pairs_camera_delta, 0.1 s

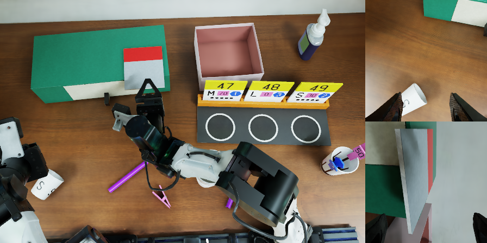R -92 -81 842, -10 -83 55, 0 -55 -84, 74. L -344 70 674, -23 -26 94, 94 -32 14, 41. Camera 897, 1 -36 -93

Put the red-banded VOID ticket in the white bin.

R: position x=-6 y=-1 z=+1 rotation rx=+1.9 ry=+0.9 rz=+0.6 grip=+1 | L: position x=+6 y=+1 z=-3 rotation rx=+0.9 ry=+1.0 rz=+1.3 grip=+1
